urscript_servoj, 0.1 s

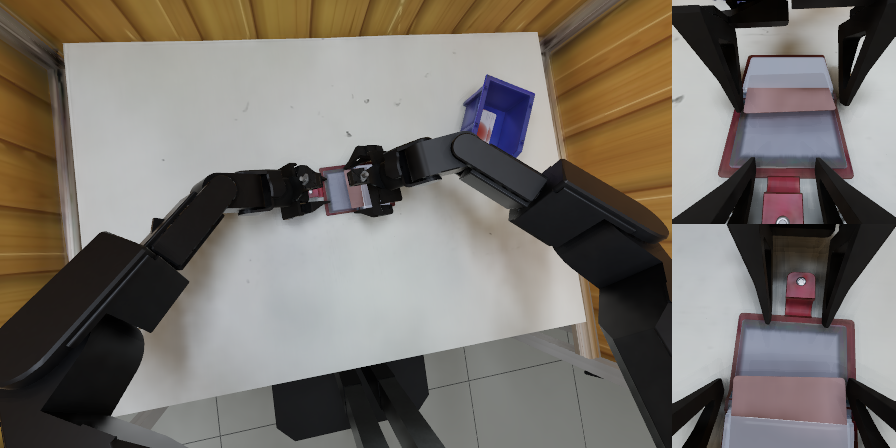R joints -51 21 73 -71 -44 47 39, 417 11 23, -7 58 -81, 99 10 -1, 96. L joints 49 -35 -79 69 35 -45 5, 421 79 15, 4 -85 -52, -100 -4 -1, 46. Camera 320 148 612, 4 -15 -99, -12 -98 14
servoj([-0.8877, 0.3678, 1.2764, -1.2318, -0.7661, 0.8266, 0.6776]) # right
rq_move(10) # right
servoj([0.8530, -0.6155, -1.3858, 1.2014, 0.6038, -0.7891, 0.0932]) # left
rq_move(137) # left

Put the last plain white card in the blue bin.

servoj([-0.8864, 0.3678, 1.2759, -1.2213, -0.7582, 0.8252, 0.6698]) # right
rq_move(8) # right
servoj([0.8505, -0.6146, -1.3923, 1.2007, 0.6139, -0.7933, 0.0726]) # left
rq_move(135) # left
